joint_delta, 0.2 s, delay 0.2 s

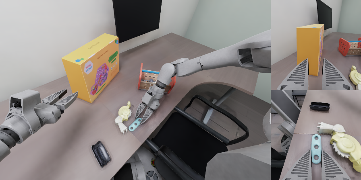R joints 45 -52 -137 -94 30 21 51, 335 -122 18, -35 46 -82, 79 61 0, 31. L joints 115 35 -31 -155 -42 22 -2, 417 211 216, 87 -34 -35, -37 -93 0, 47. Base. Head -12 48. Camera 48 11 625, 65 -19 -74, -19 -98 9

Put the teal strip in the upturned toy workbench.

R514492501486503494512494 L500500500500500500500501 B500500500
